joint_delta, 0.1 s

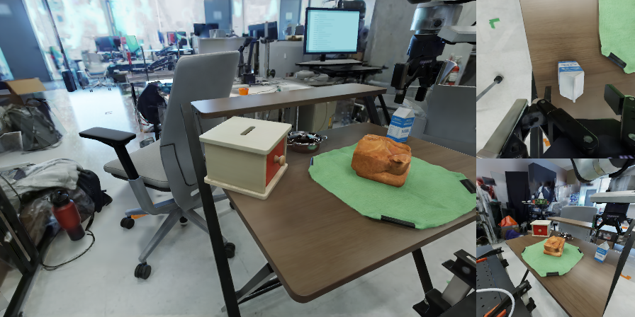R joints -3 49 -19 -80 18 127 -23, 697 -215 121, 0 0 -100, 6 100 0, 72. Camera 265 454 281, 84 -31 -46, -36 -93 -2

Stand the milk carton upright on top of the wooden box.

R493533507519506515503500
